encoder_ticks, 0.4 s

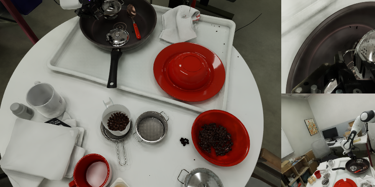R joints -38 50 25 -98 -29 120 -70, 530 -171 65, -37 0 -93, -89 30 35, 26. Camera 970 306 584, -38 -25 -89, -53 85 -1
1613,2621,2327,930,1717,3417,1256,26

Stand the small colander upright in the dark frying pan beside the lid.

1625,2657,2312,954,1696,3430,1266,0
